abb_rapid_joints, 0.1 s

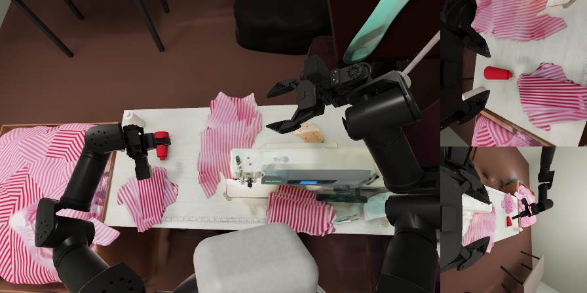R joints -55 -33 28 -105 -15 57 80, 499 -43 396, 4 82 -57, 100 -5 0, 92. L joints -46 57 -40 -81 -57 -61 -65, 495 388 129, 25 9 -96, -20 98 4, 92. Camera 150 -9 1072, 34 13 -93, 3 -99 -13
T_ROB_R: MoveAbsJ [-55.4,-32.9,28.2,-105.2,-14.6,56.9,80.2], vmax, fine, tool0;
T_ROB_R: g_MoveTo 91.8;
T_ROB_L: MoveAbsJ [-46.1,57.3,-40.4,-81.0,-56.9,-61.3,-64.6], vmax, fine, tool0;
T_ROB_L: g_MoveTo 92.4;

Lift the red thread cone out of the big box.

T_ROB_R: g_MoveTo 91.9;
T_ROB_L: MoveAbsJ [-47.7,54.9,-42.8,-80.0,-61.1,-63.9,-64.3], vmax, fine, tool0;
T_ROB_L: g_MoveTo 91.5;
